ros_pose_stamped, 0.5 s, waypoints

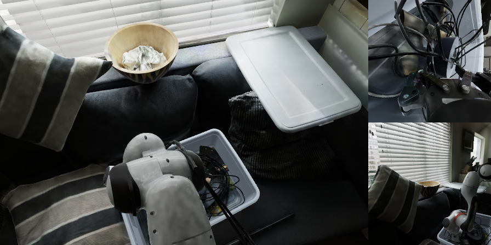R 456 -45 58, -24 -70 -68, -50 -51 70, 87. Camera 137 4 1179, 51 -16 -85, -31 -95 0
pose: {position: {x: 0.4556, y: -0.0446, z: 0.0583}, orientation: {x: 0.868, y: -0.289, z: -0.001, w: 0.403}}
gripper: {position: 0.0870}

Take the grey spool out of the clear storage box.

pose: {position: {x: 0.4545, y: -0.0805, z: 0.0484}, orientation: {x: 0.871, y: -0.277, z: 0.009, w: 0.406}}
